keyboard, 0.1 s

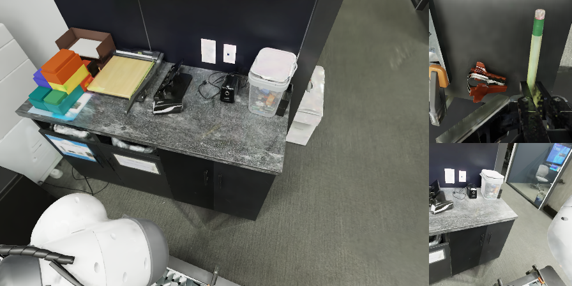R -416 952 154, 33 92 23, -91 24 33, 7. Camera 1017, 0 82 58, 100 0 0

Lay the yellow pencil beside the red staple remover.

> f6 s4 x7
